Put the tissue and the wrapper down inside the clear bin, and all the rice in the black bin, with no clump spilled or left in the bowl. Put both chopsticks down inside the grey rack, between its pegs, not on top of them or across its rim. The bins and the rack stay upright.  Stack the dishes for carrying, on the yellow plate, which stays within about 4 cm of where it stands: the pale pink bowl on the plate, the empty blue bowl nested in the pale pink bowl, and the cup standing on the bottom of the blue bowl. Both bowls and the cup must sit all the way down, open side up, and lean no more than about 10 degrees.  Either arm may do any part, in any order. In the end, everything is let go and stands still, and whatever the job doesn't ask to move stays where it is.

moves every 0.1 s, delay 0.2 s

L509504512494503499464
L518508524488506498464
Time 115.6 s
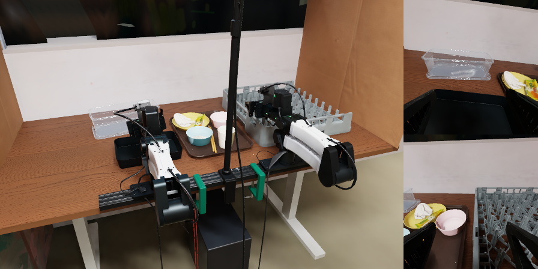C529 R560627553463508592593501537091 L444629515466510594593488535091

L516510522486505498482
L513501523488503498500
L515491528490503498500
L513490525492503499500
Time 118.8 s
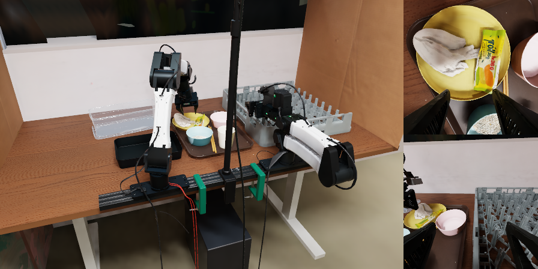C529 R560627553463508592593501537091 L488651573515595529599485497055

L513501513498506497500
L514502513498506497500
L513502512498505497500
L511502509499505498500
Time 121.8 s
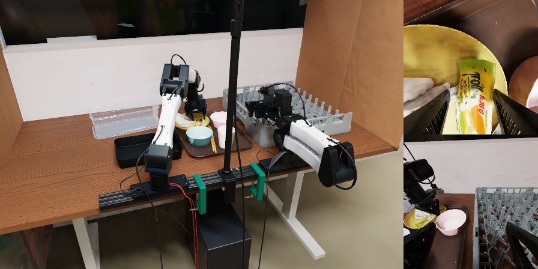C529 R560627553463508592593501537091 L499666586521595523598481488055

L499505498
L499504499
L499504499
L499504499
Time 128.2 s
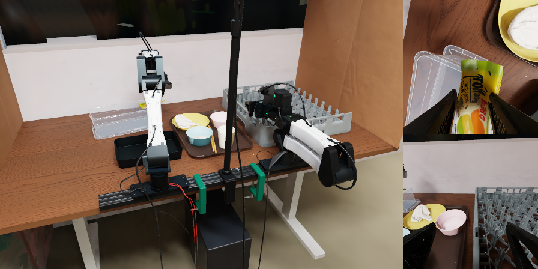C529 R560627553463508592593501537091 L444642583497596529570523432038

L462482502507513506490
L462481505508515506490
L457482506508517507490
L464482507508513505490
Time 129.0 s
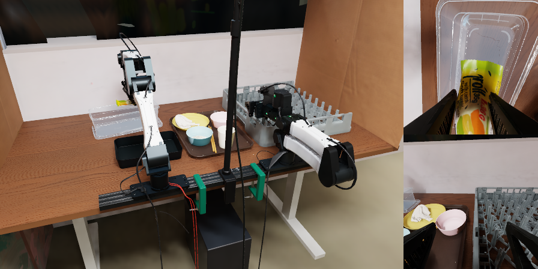C529 R560627553463508592593501537091 L421640581493594534551533420038

L484524511500505500490
L489518510501503500490
L491516509501502499490
L491513509501501499490
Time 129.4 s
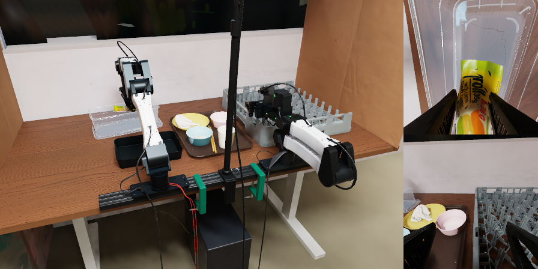C529 R560627553463508592593501537091 L418649582494595531545530416038

L491511509
L491510510502501500490
L491507510
L491506510502501500490
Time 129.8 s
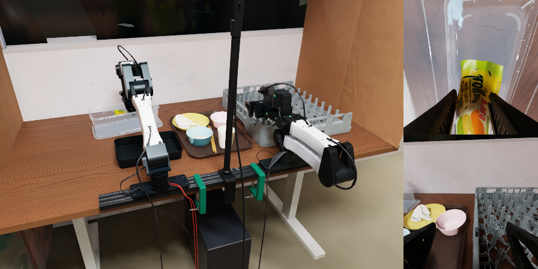C529 R560627553463508592593501537091 L418654582495596528545527415037

L491508509
L491508508
L492504508
L492500508503501501490
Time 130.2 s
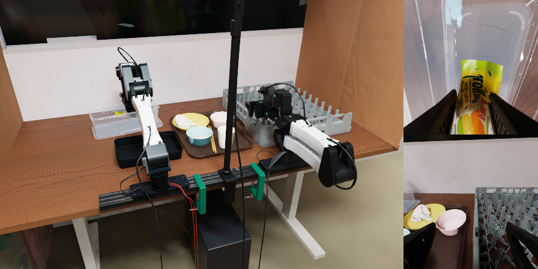C529 R560627553463508592593501537091 L418657583496596527545526415037

L491499508503501501490
L491499508503501501490
L491500508503501501490
L492500507
L494500504
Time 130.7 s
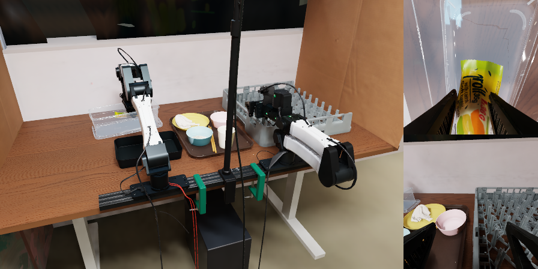C529 R560627553463508592593501537091 L417657583496596527545526414037

L495499502
L498498501
hold
hold
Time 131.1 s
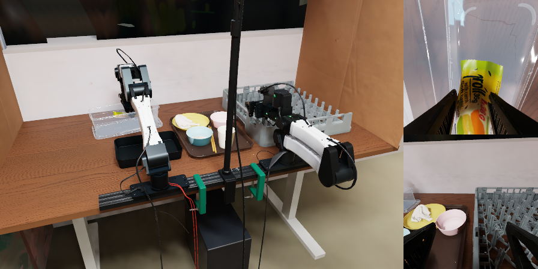C529 R560627553463508592593501537091 L416657584495596528544528415037

hold
hold
hold
hold
L500507502499500499490
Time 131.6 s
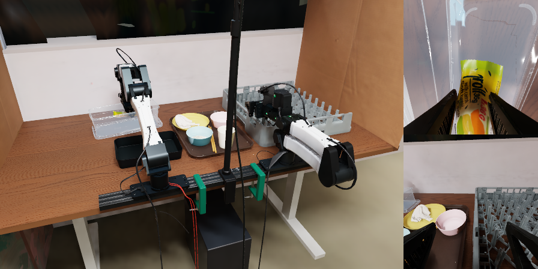C529 R560627553463508592593501537091 L416657584495596529544528415037

L499512503498501499490
L500516501497501499490
L500515498496501499490
L500511499496501499490
L500508500
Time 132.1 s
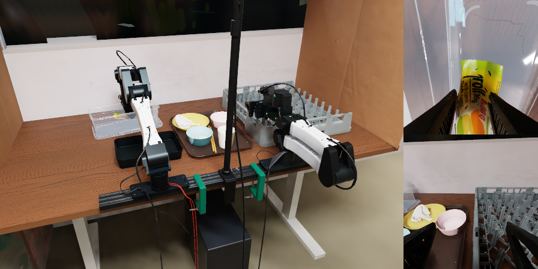C529 R560627553463508592593501537091 L415661586496596528544527414037

L500508500
L500509499497501500490
L500508499
L500506498
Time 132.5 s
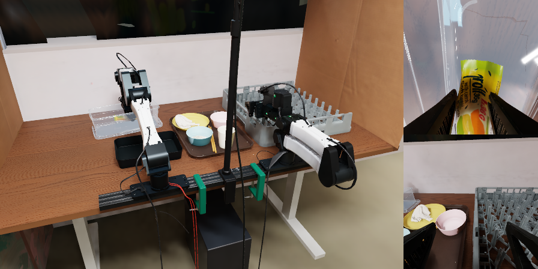C529 R560627553463508592593501537091 L415664586497597526543525413037

L501503497
L500500498
L500500498
L501500497
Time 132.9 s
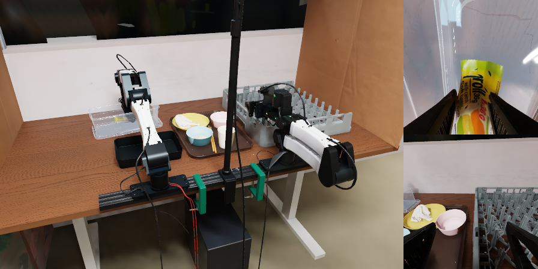C529 R560627553463508592593501537091 L415665587497597525543524413037

L501501497
L500501497
L501502497
L500501498
L500501498
L500501498
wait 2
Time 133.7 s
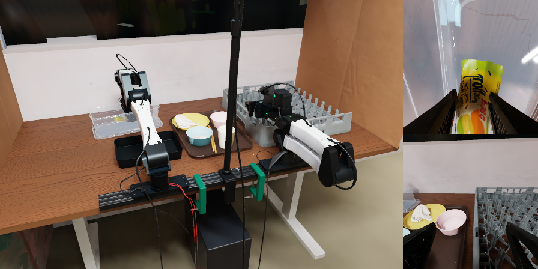C529 R560627553463508592593501537091 L415665586497597524543523413037

L500501499499500500514
L501500499500500500512
L500499500500500500507
hold
L500474500505499501500
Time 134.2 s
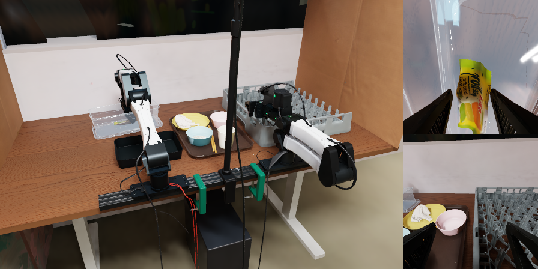C529 R560627553463508592593501537091 L415665586497597523543522412049

L502452498509499501500
L502430497513499502500
L501410501518498503500
L500426503516498502500
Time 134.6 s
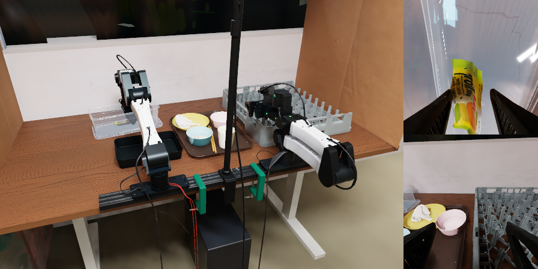C529 R560627553463508592593501537091 L416664583498597523543522412049

L516445501511500499500
L533463498506503495500
L544476498503504493500
L553477501502506492500
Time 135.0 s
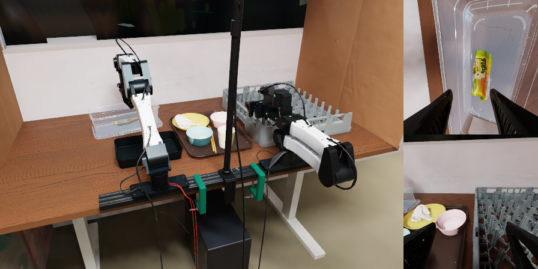C529 R560627553463508592593501537091 L416644584494593535541535416049

L555478502502506492500
L553481502502506491500
L551481501502505491500
L551482500502505491500
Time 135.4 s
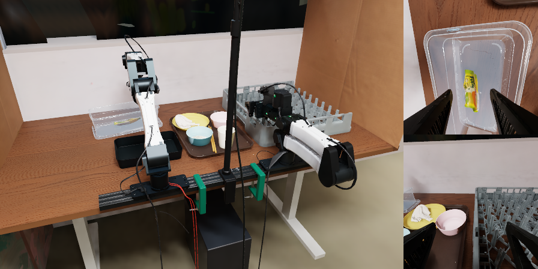C529 R560627553463508592593501537091 L431643584501595532537530412049

L551484500502505491500
L552485499501505491500
L551486499501505491500
L551490499500505491500
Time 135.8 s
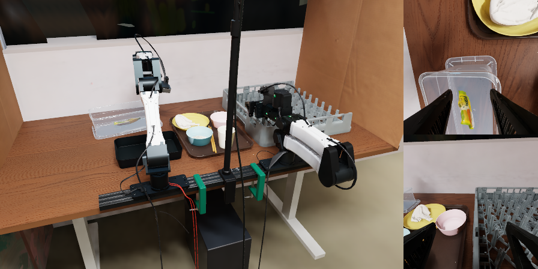C529 R560627553463508592593501537091 L445643584509595530532525409049

L552495498500506490500
L552499498499506491500
L549504498499505491500
L548506501499504491500
